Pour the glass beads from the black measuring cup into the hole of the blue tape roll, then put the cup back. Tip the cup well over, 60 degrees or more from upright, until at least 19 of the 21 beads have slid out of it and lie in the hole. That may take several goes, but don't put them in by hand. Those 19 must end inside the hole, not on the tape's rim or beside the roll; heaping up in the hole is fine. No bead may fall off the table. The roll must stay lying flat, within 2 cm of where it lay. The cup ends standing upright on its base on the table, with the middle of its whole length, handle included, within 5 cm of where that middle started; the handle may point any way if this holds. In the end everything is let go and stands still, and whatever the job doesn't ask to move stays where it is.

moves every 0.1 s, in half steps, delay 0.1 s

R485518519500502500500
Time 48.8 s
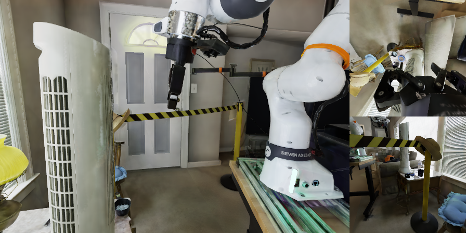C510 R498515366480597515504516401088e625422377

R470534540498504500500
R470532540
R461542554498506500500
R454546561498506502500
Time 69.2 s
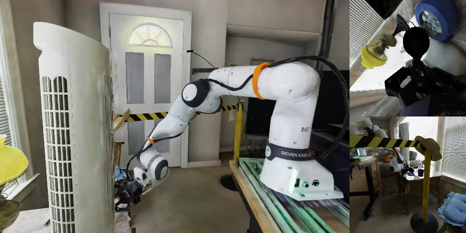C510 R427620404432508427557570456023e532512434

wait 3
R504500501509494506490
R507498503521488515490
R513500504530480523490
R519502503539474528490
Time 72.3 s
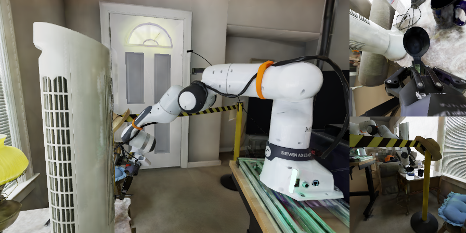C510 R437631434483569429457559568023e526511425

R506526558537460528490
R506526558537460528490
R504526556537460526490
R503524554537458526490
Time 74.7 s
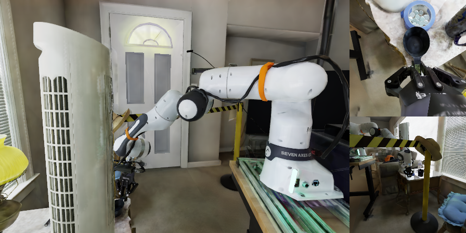C510 R433645451487593466406499533023e524516420

R505508517
R504506511
R501504504
hold
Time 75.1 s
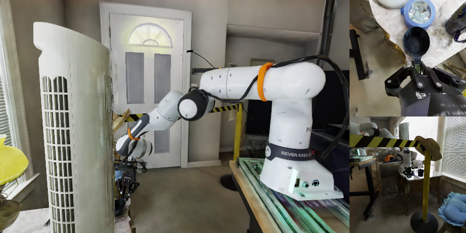C510 R434646454485593466406497533023e525517421

R497502496
R499502496
hold
hold
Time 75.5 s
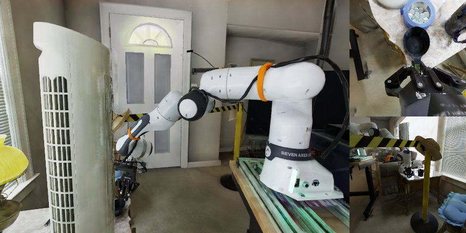C510 R434646454485593466406497533023e525517421

R502502498500500498522
R502504498500500498522
R502502500500500498535
R502500500500500498527
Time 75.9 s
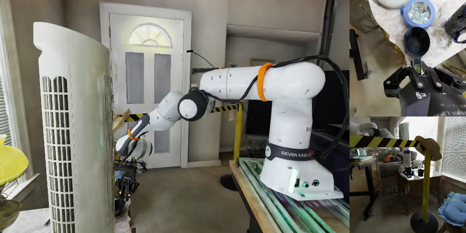C510 R434646453485593466405497532035e525517421

R502486502500502500532
R500472502500502500523
R503432506500502498532
R507394507500500498523
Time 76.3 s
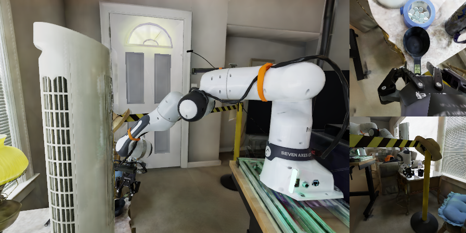C510 R433645454484593466406496533073e524515421

R514366508500500498515
R524354508499500496506
R532388498
R539430489497500494500
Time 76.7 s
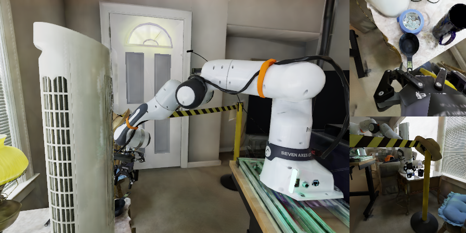C510 R430631457483593468406494533088e523505422

R542466483495500495500
R539486481495500495500
R532490484
R524488488
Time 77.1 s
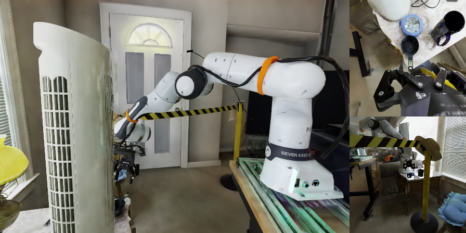C510 R432626457485593467406496533088e522497422

R521486490
R521494490
R522504488
R521514490
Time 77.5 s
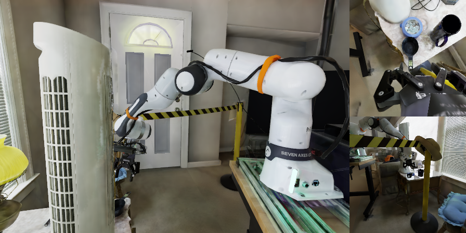C510 R433622456484593466406496533088e522493422

R513516494
R504512497
R498504500
R492502503
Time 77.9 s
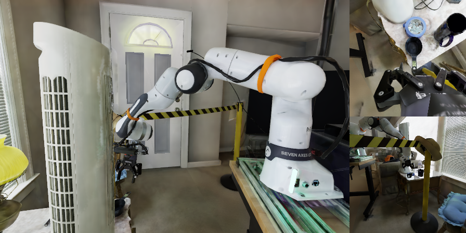C510 R436624455486593466406498533088e522492422

R492500503
R494500503
R494500503
R494500503
R494500503
R494502503
R496502501
R498504500
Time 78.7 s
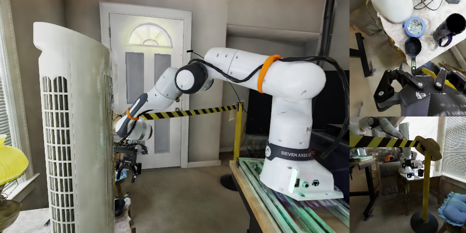C510 R435623455485593466406497533088e522492422

R500504500
R500506500
R500506500
R500504500
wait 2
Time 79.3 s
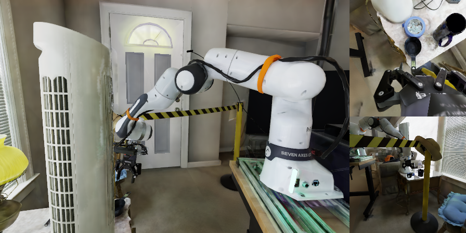C510 R435624455485593466406497533088e522493422

hold
hold
hold
hold
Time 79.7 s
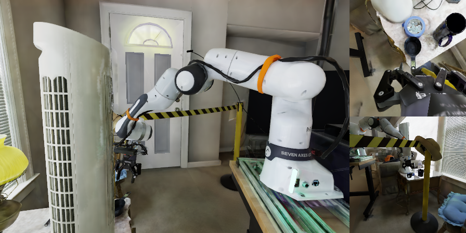C510 R435624456485593466406497533088e522493422

hold
hold
hold
hold
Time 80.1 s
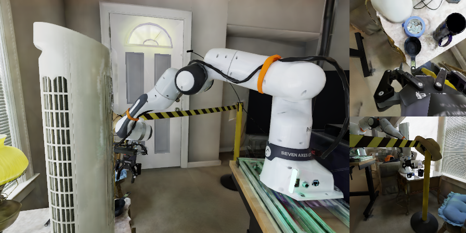C510 R435624456485593466406497533088e522493422

done
